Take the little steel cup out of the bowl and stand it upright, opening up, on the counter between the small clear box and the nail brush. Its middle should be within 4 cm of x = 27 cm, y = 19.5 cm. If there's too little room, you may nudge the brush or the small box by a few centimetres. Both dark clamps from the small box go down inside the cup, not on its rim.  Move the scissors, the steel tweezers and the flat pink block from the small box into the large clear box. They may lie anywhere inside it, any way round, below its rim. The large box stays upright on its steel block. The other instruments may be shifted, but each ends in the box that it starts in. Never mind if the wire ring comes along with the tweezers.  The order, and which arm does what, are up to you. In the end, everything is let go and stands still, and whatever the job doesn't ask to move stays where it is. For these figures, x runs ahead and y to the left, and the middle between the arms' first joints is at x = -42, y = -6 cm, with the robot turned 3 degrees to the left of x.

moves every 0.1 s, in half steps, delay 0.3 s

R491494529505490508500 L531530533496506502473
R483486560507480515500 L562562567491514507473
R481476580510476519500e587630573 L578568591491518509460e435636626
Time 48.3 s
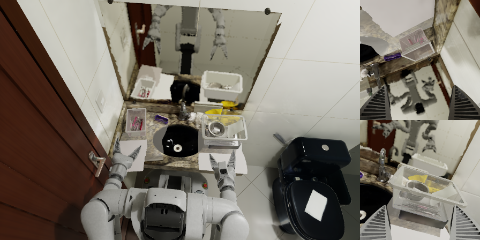C556 R567774389506536593596472505119e516738236 L438767401508533594408465520119e439739236

R480470586510476519500e602622581 L579558599493518511475e438622644
R477474584508474517500 L575552604493518515461
R479472584506474520500 L572548608493516515475
R483474584504476520500 L570544612491516517485
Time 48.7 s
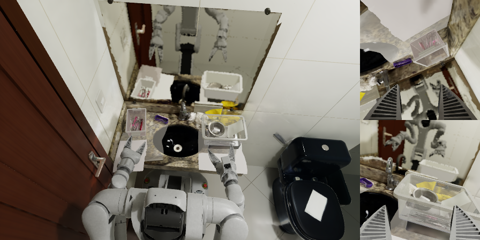C556 R564773399490533594597482516119e525754246 L450780413514540590412463530068e433756252

R485474584502476518500 L570542614492516519500
R485476584498476518500 L569540616492514521500
R487476583494476519500 L568540614490514523500
R489476583489476517500 L570538612488516523500
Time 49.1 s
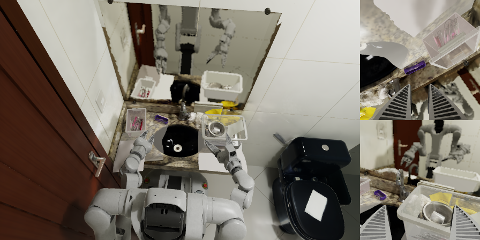C556 R560770414470529591594496533119e542770268 L465792432520549585421456543032e428772283

R491478581487478515500 L570536612488516525500
R491480577483478512460e607476625 L572536612485518529500
R488482573481476508460e613458618 L572534612483518532500e525430693
R502488568478478498460 L559512603479522534500e521398697
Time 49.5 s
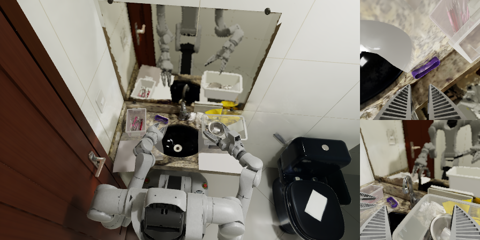C556 R556769429451530582587511548119e559775294 L480804452521560577434450556032e429774317

R503488562478478496469 L545498594475526538500
R505484554479480490477 L518468571475528540500
R506484548481482486495e586410589 L508450541477532538500
R508482539486482479500e579406573 L448432547492528543500
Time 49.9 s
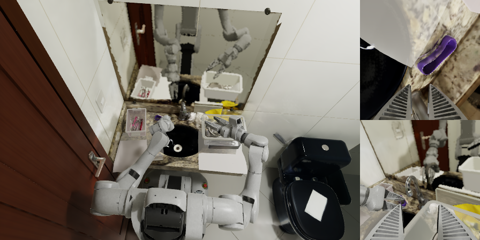C556 R553768441437539567577523559057e578767317 L496814469517576563457448574032e434759352

R523484538488486473500 L444424543502530542500
R517478531492484473500 L456444530508536539500
R517476529495486470500 L468454529515540537500
R514478525499486470500e534420543 L479476518515542535500
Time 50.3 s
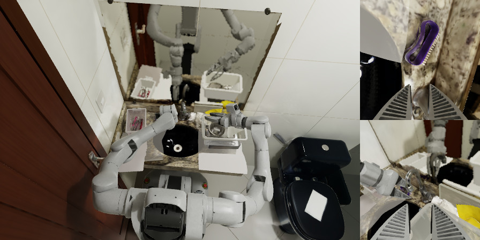C556 R551770448433555550571525566041e592752333 L498811471507588546492454588032e434728379

R510478521499486470500e531420537 L483486512513542535500
R518476521501488470500 L483488512511544533500e485448509
R512474517501488470500 L487486513511546533500e487444509
R509482511499488470500 L489480517509546533500
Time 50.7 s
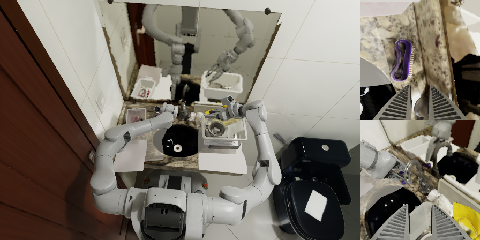C556 R551770451440570539566516573041e598738344 L493807474498585552529450582032e431713384

R507482509499488470500e507432532 L493480515507544536500
R507482507499488470500e507430530 L491482511503544536500
R513474511501490468500 L493484509499544536500e517434507
R511478507499490468500 L489482507495544537500e522424504
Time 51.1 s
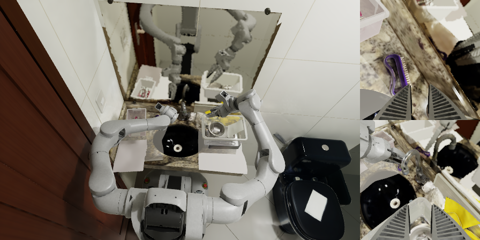C556 R553771452454583532561504579041e599726350 L490806475495581558564458564032e429704385

R502484502497490470500 L495466514497544534500
R504486500497490470500 L487466509493544535500
R504490498495492468500e483432530 L474472502489544537500
R506490497493494468500e477428532 L455466496483542536500e519420490
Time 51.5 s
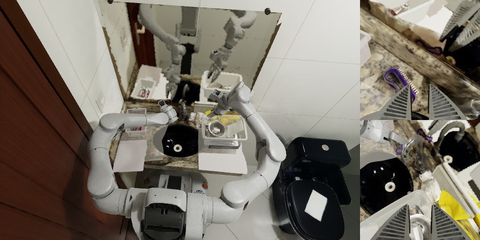C556 R555771451471592526554493584041e598715356 L487806475493581558589479541032e432693386

R506480501495494470500 L441464491481542534500e521416488
R506486495491494471500 L423444491477538530500
R507494491489496469500 L400444479470534527500
R505490490487500471500 L381450470466524521500
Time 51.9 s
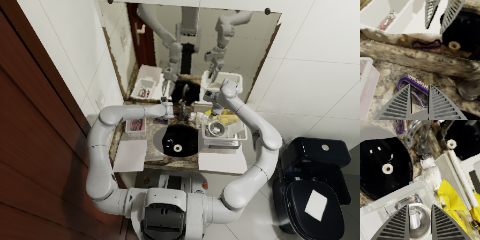C556 R557773449491598519547488587041e594704362 L479803473489585552599506512032e434682385

R505492490488500473500 L373454467465516515500
R505494490486502473500 L370458465467508509500
R505500486484504473500 L368460463466504507500
R496492498493500485500 L418476479480502506500
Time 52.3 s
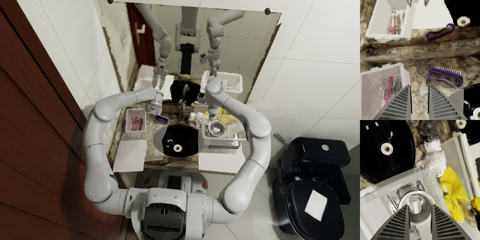C556 R560775445511599509544487589041e585693368 L459794467483592535597523487032e433670382

R491486509 L471492493494500503500
R498494502
hold
hold
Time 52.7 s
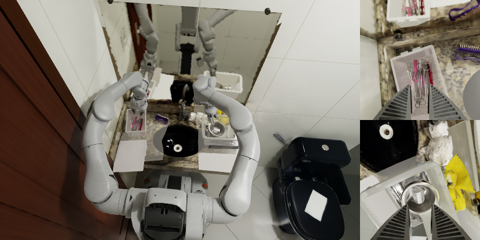C556 R561775442525597500543489589041e573686372 L440788462480596519595524480032e433669382

hold
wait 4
R510548495500490498500 L495514508500500500526
R519596490500478498500 L489528517500500498526
R521614486498476500500 L489538517500498496515
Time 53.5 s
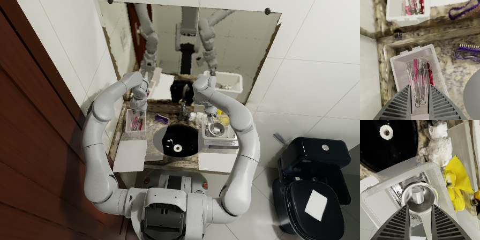C556 R561775442525597500543489590041e574686372 L440788462480596519595524480032e433669382

R521606488498482502500e533540489 L491540515
R516584495498490502500e514528495 L491540515500500496500
R514564499 L493542515500500496500
R510546499 L493542515499498494500
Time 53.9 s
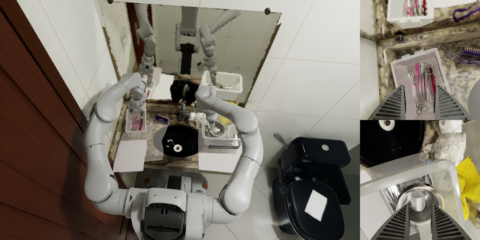C556 R565791442526597504531488594041e579693371 L437793466481596520596523481057e435673383

R510540495 L495542512501498494500
R504524498 L495542510501498492500
R500512498 L495542514501498492500e508530505
R498504500500500500487e494490503 L495544514503498490500
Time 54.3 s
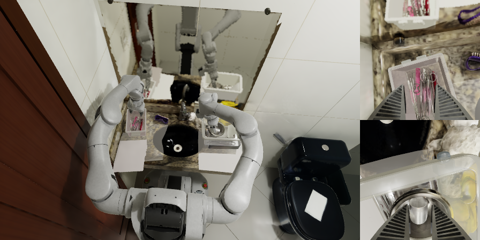C556 R568802442525597504529488595041e581697370 L435800470484596521596520482057e438680385

R498504500500500500487e492486503 L501546510503498488500
R499496506500500500492 L499544508505496486500e482518502
R498496504500498500493 L503542506505496486500
R494482503502498500493 L507518507503498490500
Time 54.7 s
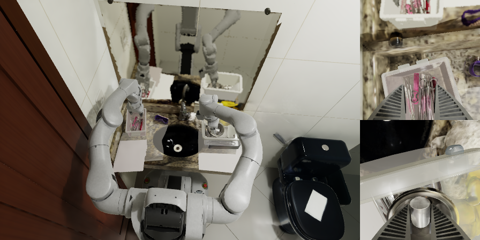C556 R568804441525597503529489595036e581698370 L434808473490597523598514483057e437685386

R488470499 L504506502
R486446499 L498504498
R480432498 L500504496
R478420498 L500502496
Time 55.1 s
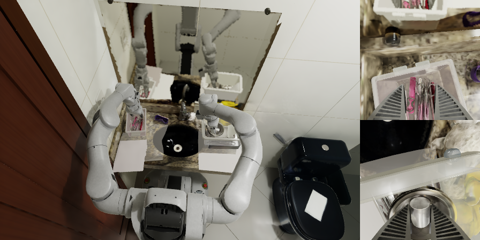C556 R568802441525597504528489595036e580696370 L435814475497597526599506485057e434687386

R478416496 L500502496
R488446497e486450499
R498480498e488470501
R502494504
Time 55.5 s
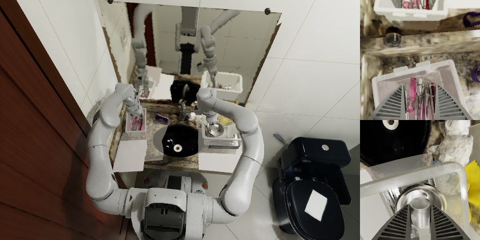C556 R564789441525597504528489595036e580689370 L435814475498597526599506485057e434688386

hold
R504502498
R504502498
hold
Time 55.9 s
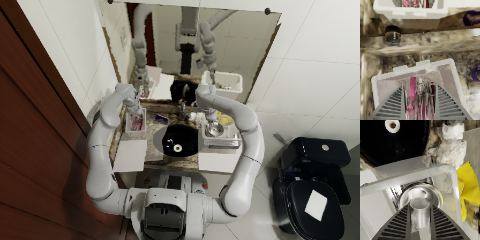C556 R562785441525597505528488595036e578683370 L435814475497597525599506485057e434688386

hold
hold
hold
R470462507510512517490 L504508500500502498500
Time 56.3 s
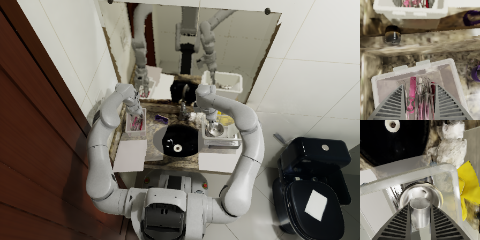C556 R563785440525597504528489595036e579683370 L435814475497597525599506485057e434688386

R441424513519522534490 L508518497499504494500
R419416511524520544490 L510522497499504492500
R408434502524514546490 L510522499499504492500
R396482485522506548490 L504514500
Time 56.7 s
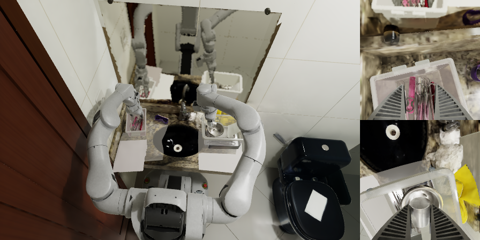C556 R558780441517598507534487593036e581683369 L435815474499597525599505484057e435688386

R393524475520502548490 L502506502
R399566469518504547490e570608448 L500506504
R401586473518506547490e563610438 L500510504
R399584493522510544490 L502514502
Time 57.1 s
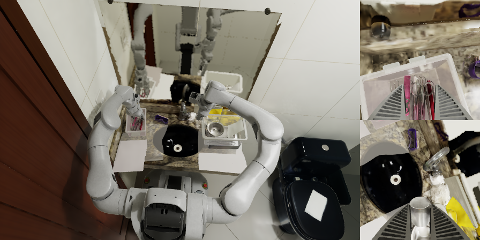C556 R534767443484595526545483588036e594688362 L437818473503597524598501482057e435691386

R401590499522516542490 L502514502
R400594505522522540490 L500508502
R401592511524526540490 L500502504
R399592519523530538490e465642449 L500500504
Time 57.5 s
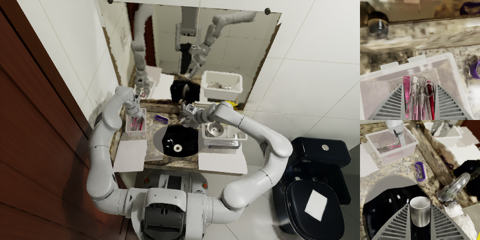C556 R513780442458580543554484583036e604710351 L437820473503597524598501482057e436692386

R399596521523532536490e438650455
R396594523521532536490 L504500504502500500493
R392592526521532536490 L506498503502500500493
R389580536519532532504 L508498501
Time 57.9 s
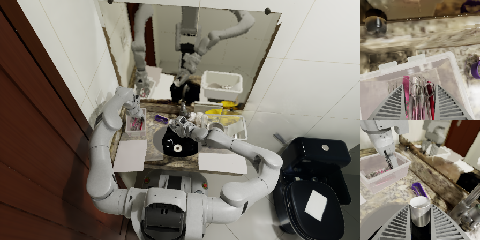C556 R495794450451556566573485567036e601734342 L437821473503597524598501482057e436693386

R385574540517530531500 L506498501
R395552543514520523490e327574473 L506498501500500498483
R408538544509512515490e340542482 L506498501500500498483
R435524540503506510504 L504500500500500498488
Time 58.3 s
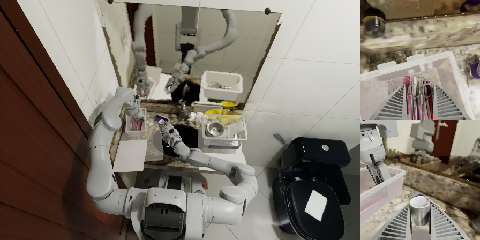C556 R477809460459533585589494545036e579757337 L437821473503597524598502482050e435692386

R453514534 L502500500500500500488
R471506535 L502498500500500500488
R479502536502500502490
R488500521 L502492502
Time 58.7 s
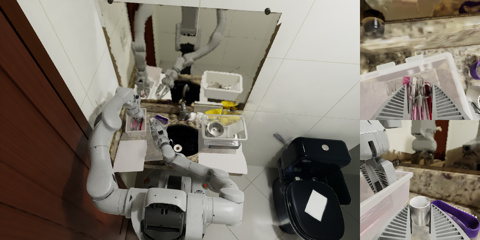C556 R462816469463525590593500538036e551765335 L437821474503597524598501482045e435693386

R495500508502502500504 L500486502
L498478500
L498474500
R502500502500500500514 L496468500500500504490
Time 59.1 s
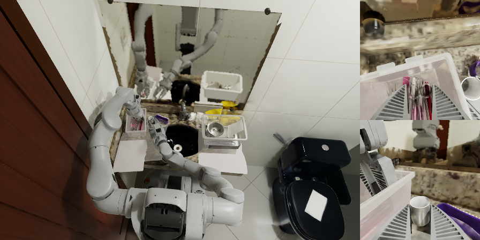C556 R459818474463524590593501538036e542764336 L438821474503597525598501482045e435692386

R502500502500500500506 L494466501
R505496490 L498478500
R508494477 L498490500
R527486439
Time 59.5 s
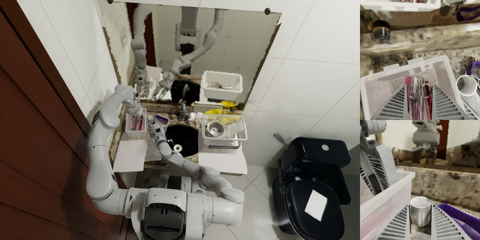C556 R459818474464524590593501537041e542764336 L437816474502597525598502482045e434688386

R542476406
R559474392496500498500
R567476396494502497500e606516432
R573478397492504495500e592510426
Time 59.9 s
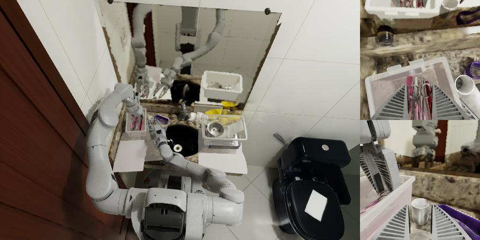C556 R461813467464523590593501537041e551766333 L437814474502597525598503482045e433687386

R577484397490506495500
R582484400488506497500
R586482408488506497500
R588484410488506495500e567488418
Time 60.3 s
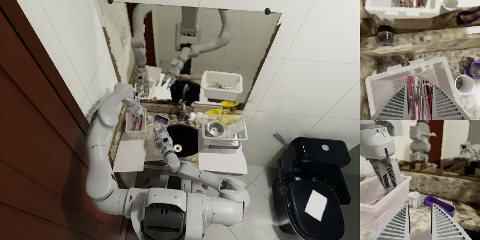C556 R474805448466526590594500535041e572768322 L437814474502597525598503482045e433686386

R588486410488508495500e558488409
R550508429488504497500
R515514469494500499500
R503508494
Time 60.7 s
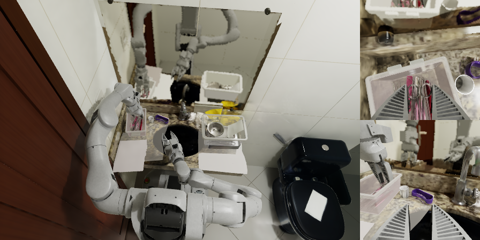C556 R491798431471533590595501530041e587765311 L437814474502597525598503482045e433686386

R500506496
R500504498
R498504498
R498504498
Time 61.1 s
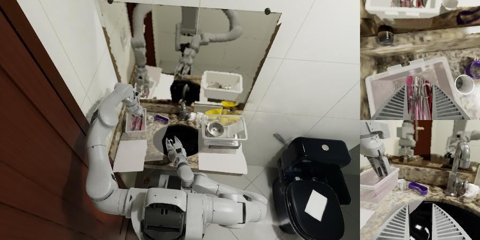C556 R495799425473536589596501529041e591764305 L437814474502597525598503482045e433686386

hold
hold
hold
hold
L509448493496508500490
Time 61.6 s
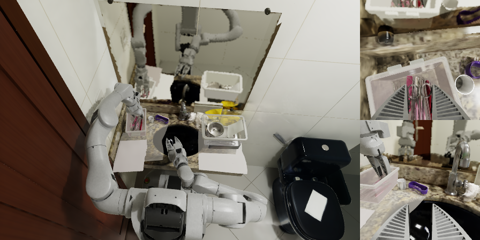C556 R495800425473536589596501529041e591764304 L437814474502597525598503482045e433685385

L521398486494518499490
L549380484496522496490
L572390478498522496490
L594408474502520498490
L606422471504520498490
L614434470504518498490
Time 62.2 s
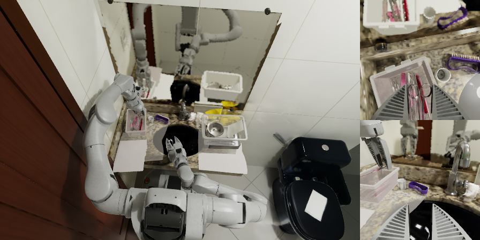C556 R495800425473536589596501529041e591764304 L444797470506598520596500471045e433675384

L616440472506518497490
L620446471506520497490
L620450469506520495490
L624452469506522495490
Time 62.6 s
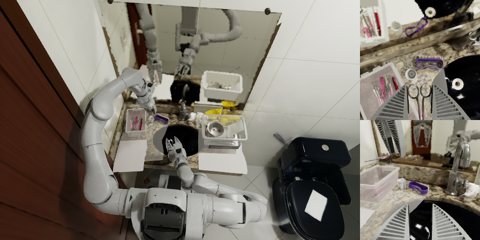C556 R495800425473536589596501529041e591764304 L465783463511597520591499459045e434664380

L624454469505524493490
L626456471507528493490
L624460471507530493490
L626462471507532493490
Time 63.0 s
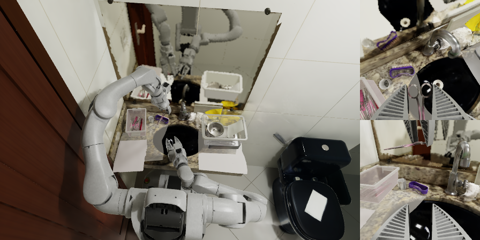C556 R495800425473536589596501529041e591764304 L490773456517596521584497446045e439657377

L626466473507534491490e542500494
L626472475507534493490e552506495
L624482475508532495490
L631490478510530495490
